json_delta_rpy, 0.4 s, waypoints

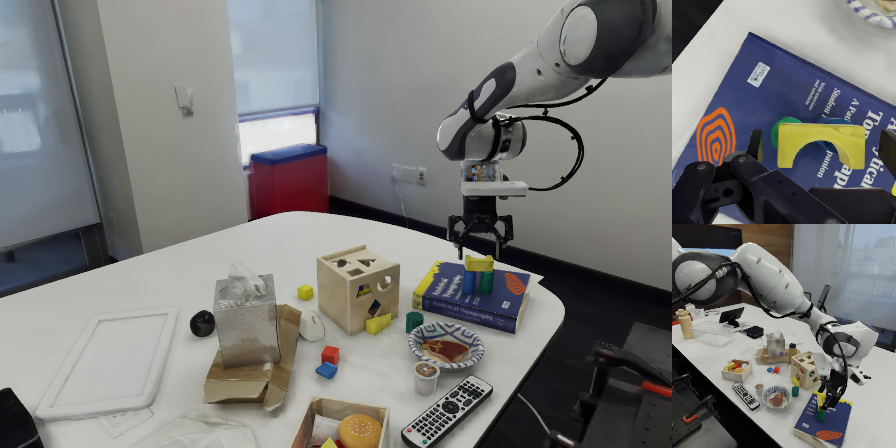R 510 -408 131, -21 28 -94, 81 59 0, 84. Camera 154 534 599, 60 -71 -36, -77 -64 -2

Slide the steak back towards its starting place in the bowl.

{"arm": {"position": {"x": 3.5, "y": 8.4, "z": 41.1}, "rotation": {"roll": -1.5, "pitch": -0.7, "yaw": -1.3}, "grip": 0.96}}
